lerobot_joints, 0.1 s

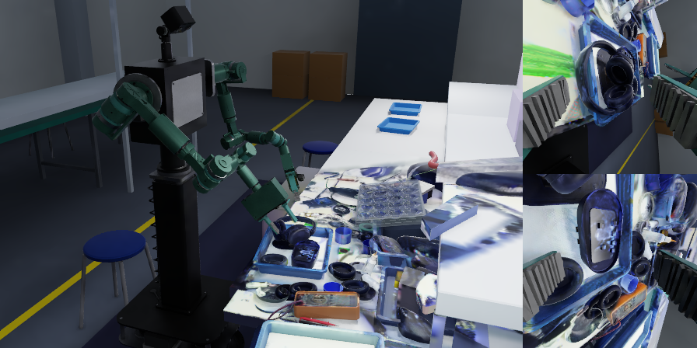R joints -44 83 16 -85 6 87 -7, 462 -103 154, 64 3 -77, 76 5 64, 80. L joints 83 80 -75 -94 -47 46 -32, 415 199 154, 45 -74 -50, -3 -57 82, 69. Camera 945 -1676 950, -32 88 -34, 94 34 0
{"right_j1.pos": -44.0, "right_j2.pos": 83.4, "right_j3.pos": 15.8, "right_j4.pos": -84.8, "right_j5.pos": 6.0, "right_j6.pos": 87.3, "right_j7.pos": -7.1, "right_grip.pos": 100, "left_j1.pos": 82.9, "left_j2.pos": 79.8, "left_j3.pos": -75.0, "left_j4.pos": -94.4, "left_j5.pos": -46.7, "left_j6.pos": 46.1, "left_j7.pos": -31.7, "left_grip.pos": 87}

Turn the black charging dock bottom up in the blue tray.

{"right_j1.pos": -44.5, "right_j2.pos": 83.6, "right_j3.pos": 16.8, "right_j4.pos": -84.7, "right_j5.pos": 5.4, "right_j6.pos": 87.6, "right_j7.pos": -7.9, "right_grip.pos": 100, "left_j1.pos": 82.9, "left_j2.pos": 79.8, "left_j3.pos": -75.0, "left_j4.pos": -94.4, "left_j5.pos": -46.7, "left_j6.pos": 46.1, "left_j7.pos": -31.7, "left_grip.pos": 88}
